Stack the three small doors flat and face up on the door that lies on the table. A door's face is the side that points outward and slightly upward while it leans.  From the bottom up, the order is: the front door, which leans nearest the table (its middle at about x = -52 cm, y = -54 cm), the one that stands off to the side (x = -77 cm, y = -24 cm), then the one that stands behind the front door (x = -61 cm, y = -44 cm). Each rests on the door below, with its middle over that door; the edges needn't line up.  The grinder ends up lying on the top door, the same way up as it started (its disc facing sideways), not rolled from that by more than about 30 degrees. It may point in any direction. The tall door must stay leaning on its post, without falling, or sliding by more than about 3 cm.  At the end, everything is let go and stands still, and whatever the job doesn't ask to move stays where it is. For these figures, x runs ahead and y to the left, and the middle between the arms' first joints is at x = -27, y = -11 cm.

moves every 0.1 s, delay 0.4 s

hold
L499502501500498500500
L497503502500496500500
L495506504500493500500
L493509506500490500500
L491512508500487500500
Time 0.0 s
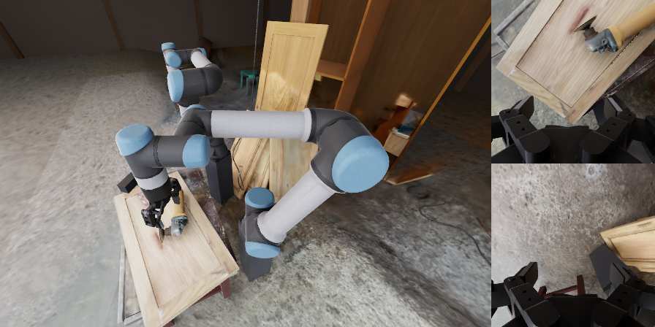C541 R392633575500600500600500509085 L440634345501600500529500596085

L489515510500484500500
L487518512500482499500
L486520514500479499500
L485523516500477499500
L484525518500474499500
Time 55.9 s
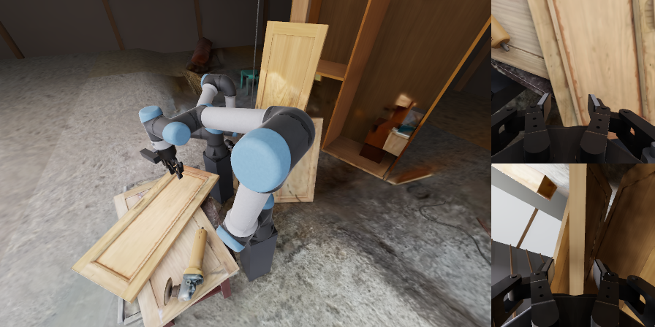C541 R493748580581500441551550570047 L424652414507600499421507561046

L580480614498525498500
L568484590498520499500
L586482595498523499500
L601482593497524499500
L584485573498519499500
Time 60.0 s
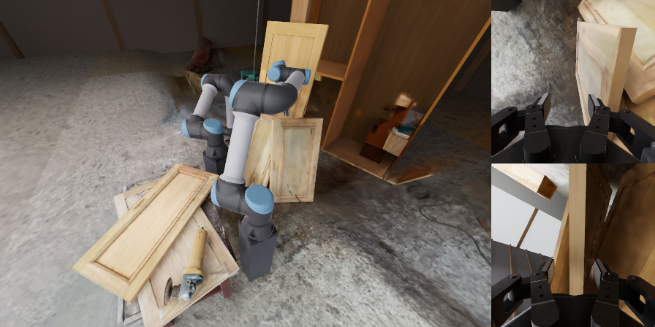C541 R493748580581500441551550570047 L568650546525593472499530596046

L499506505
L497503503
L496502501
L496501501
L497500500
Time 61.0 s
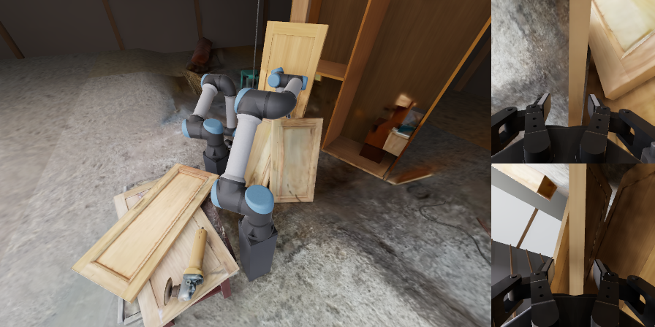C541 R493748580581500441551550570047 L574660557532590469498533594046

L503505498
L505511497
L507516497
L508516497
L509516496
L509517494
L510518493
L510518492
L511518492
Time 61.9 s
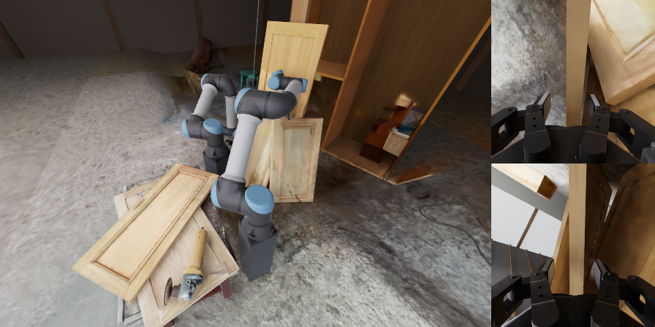C541 R493748580581500441551550570047 L575664556531590469498533594046

L511518492
L511516493
L510515493
L510514493
L508510495
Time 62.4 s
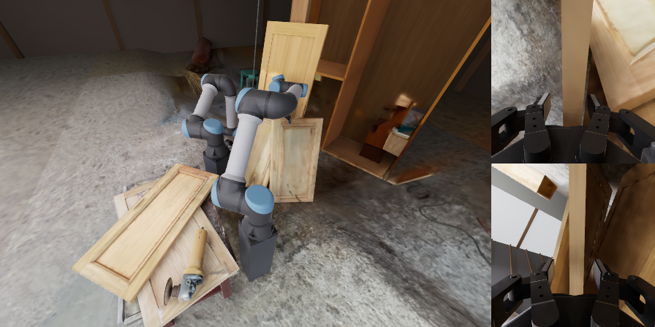C541 R493748580581500441551550570047 L576670554531590469498534594046

L507507496
L506503497
L505501498
L504501497500501500460
L504501497499501500460
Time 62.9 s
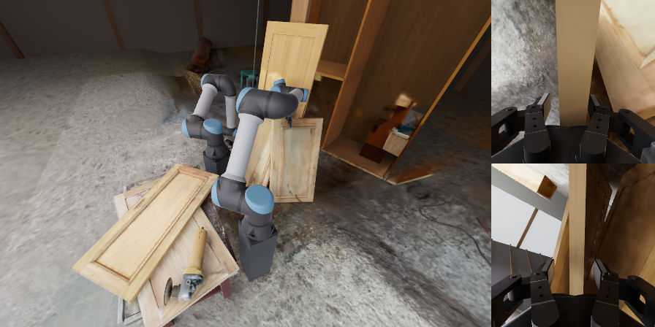C541 R493748580581500441551550570047 L578676552531590469498534594046

L503501497499501500460
L503501497
L503501498499501500461
L504501498500500500477
L503501499500500500481
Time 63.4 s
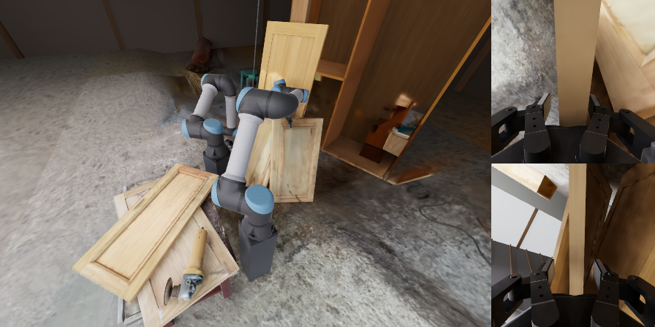C541 R493748580581500441551550570047 L579676552532590469498533594043

L503501499500500500481
L503501499500500500481
L502501499
L502501499
L502501499
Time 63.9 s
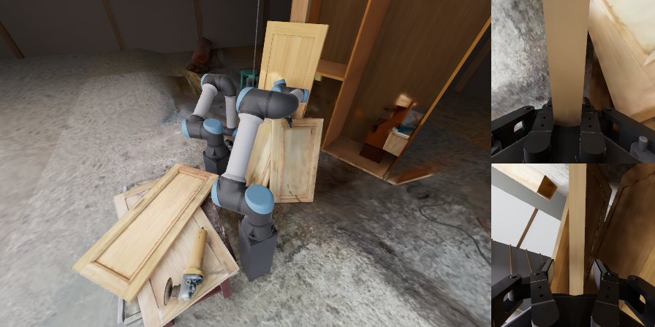C541 R493748580581500441551550570047 L579676552532590469498533594019

L502501499
L502495493501500500490
L502489487502500500490
L503477475504500500490
L503467466505500500490
L502469471505500500490
L502473479504500500490
L501479488503500499490
L501484495
L501487499
L502488500
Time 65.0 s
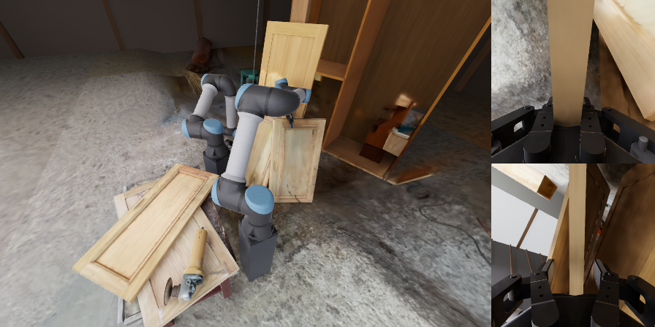C541 R493748580581500441551550570047 L580672545531591471498531595019

L502490501
L502492501
L501495501
L501498501
hold
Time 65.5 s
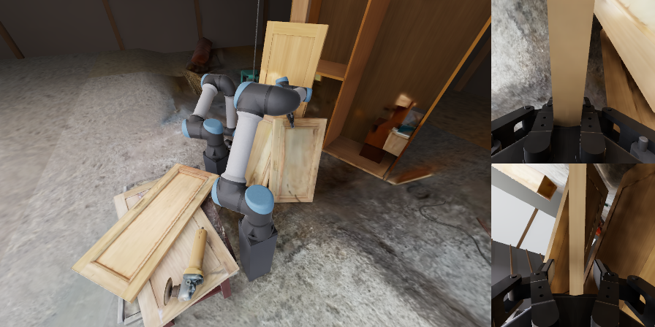C541 R493748580581500441551550570047 L579669543531591472498530595019

hold
hold
hold
L500502500
L500503500
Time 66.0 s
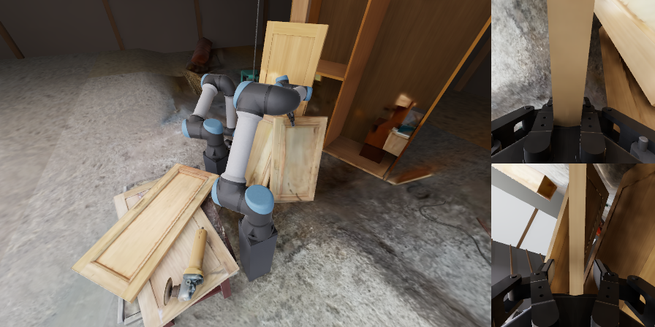C541 R493748580581500441551550570047 L580667543532591473498529596019

L499503500
L499503500
L494486493
L489469485
L482450477
L477436470500499500490
L472427463
L469423459500498500490
L475439466
L474439463
L473438460500498499490
L470434454
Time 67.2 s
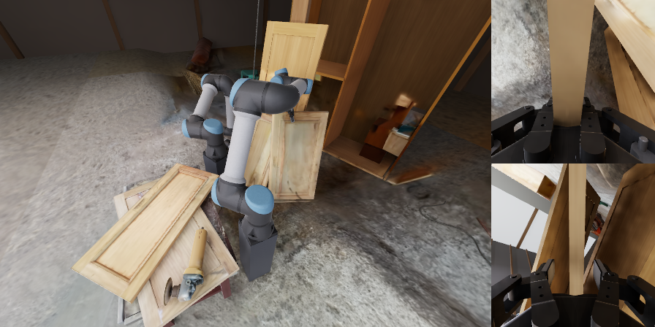C541 R493748580581500441551550570047 L576653536532591473498530596019

L475447462
L473445458
L472444454500498499490
L468440447
L466437440
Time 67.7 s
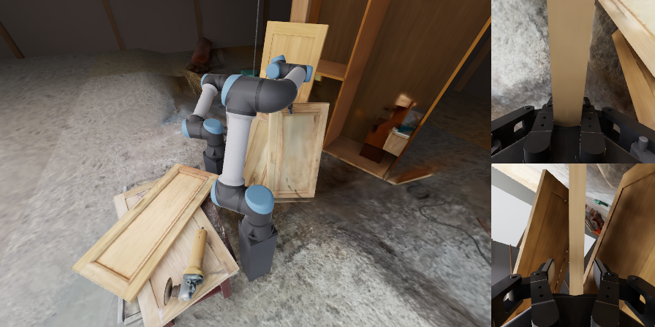C541 R493748580581500441551550570047 L567632524532591473496530595019

L473451452
L472452449
L471454445500498500490
L468452439
L465450432
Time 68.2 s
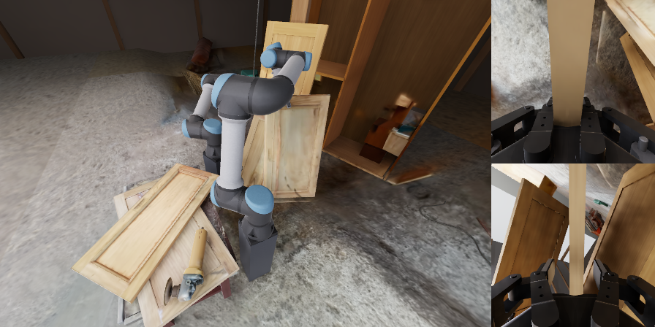C541 R493748580581500441551550570047 L560617511533590473495530595019

L472461446
L471461443500498499490
L468460441
L464456435500497499490
L457451435501497499490
